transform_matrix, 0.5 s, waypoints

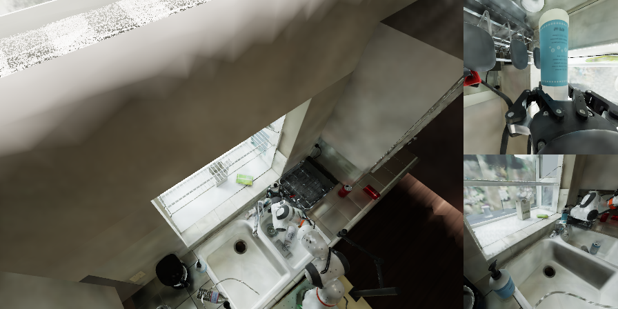R 697 -228 178, 80 -57 -19, 58 81 0, 59. Camera 271 438 1754, 45 -30 -84, -56 -83 0
matrix: -0.160 0.583 0.797 0.697 0.110 0.812 -0.573 -0.228 -0.981 -0.004 -0.194 0.178; gripper: 0.059

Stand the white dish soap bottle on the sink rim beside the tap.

matrix: -0.156 0.585 0.796 0.706 0.115 0.811 -0.574 -0.234 -0.981 0.002 -0.194 0.160; gripper: 0.019
